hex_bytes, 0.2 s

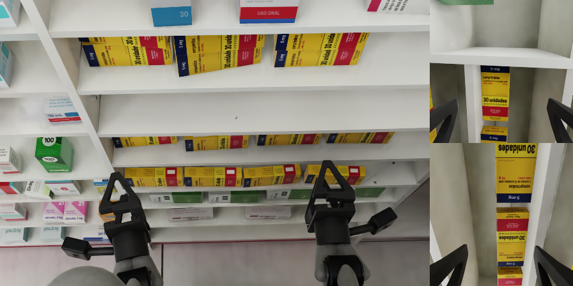R 196 901 329, -2 10 99, 0 99 -10, 67. L -166 902 302, -24 11 97, -2 -99 11, 89. Camera 810, 0 92 40, 100 0 0

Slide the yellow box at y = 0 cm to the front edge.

done
